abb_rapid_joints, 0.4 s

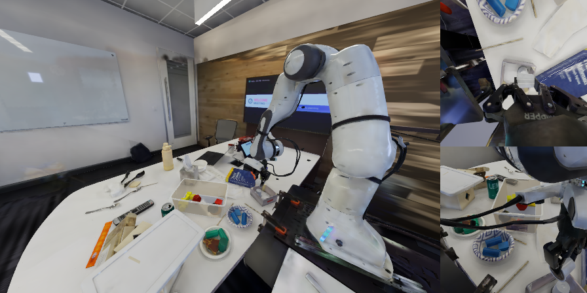R joints -12 24 -11 -149 8 171 75, 367 -188 138, -5 -3 -100, 96 -28 -4, 47. Camera 81 547 649, 63 -70 -34, -74 -68 3
MoveAbsJ [-11.9,23.7,-11.2,-149.4,8.2,170.9,74.9], vmax, fine, tool0;
g_MoveTo 46.9;

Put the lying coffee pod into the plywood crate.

MoveAbsJ [-26.4,27.6,-3.5,-151.1,12.4,178.9,69.0], vmax, fine, tool0;
g_MoveTo 7.1;
